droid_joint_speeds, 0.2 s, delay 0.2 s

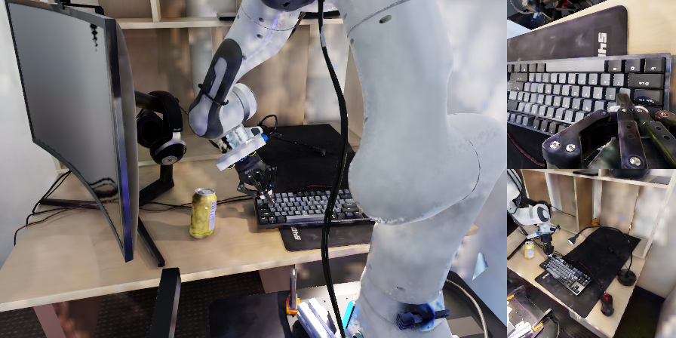R joints 24 32 0 -115 -16 112 40, 424 122 57, -40 -46 -79, 0 87 -50, 0. Camera -343 291 579, 87 -14 -47, -16 -99 0

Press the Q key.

[0.00, 0.04, 0.00, 0.01, -0.01, 0.03, 0.01, 1.00]
